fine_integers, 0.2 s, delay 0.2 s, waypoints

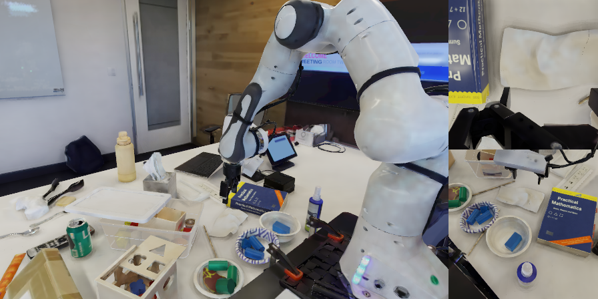R 556 -95 107, 3 -2 -100, -39 92 -3, 88. Camera -96 565 644, 68 -65 -34, -68 -73 3
55576,-9501,10710,-6213,30561,-370,8800

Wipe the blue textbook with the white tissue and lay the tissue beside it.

54394,-9311,14615,-6194,30833,-15,8796
